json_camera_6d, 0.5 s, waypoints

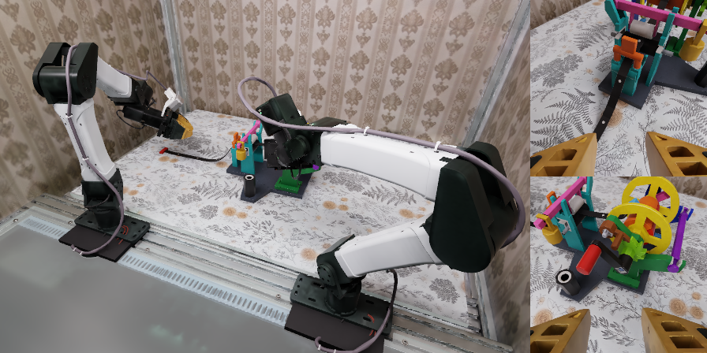R 50 -50 746, 1 -3 100, 100 -3 -1, 35. L -243 -146 997, 89 30 34, 15 52 -84, 34. Camera 598, 0 -82 -58
{"right": {"position": [0.050, -0.050, 0.746], "rotation": [-0.035, -0.999, -0.025, 0.999, -0.035, -0.007], "gripper": 0.035}, "left": {"position": [-0.243, -0.146, 0.997], "rotation": [0.426, -0.803, -0.417, 0.145, 0.516, -0.844], "gripper": 0.034}}

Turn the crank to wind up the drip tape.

{"right": {"position": [0.012, -0.055, 0.764], "rotation": [0.155, -0.981, -0.117, 0.950, 0.180, -0.255], "gripper": 0.036}, "left": {"position": [-0.250, -0.151, 0.994], "rotation": [0.317, -0.800, -0.510, 0.041, 0.548, -0.835], "gripper": 0.035}}
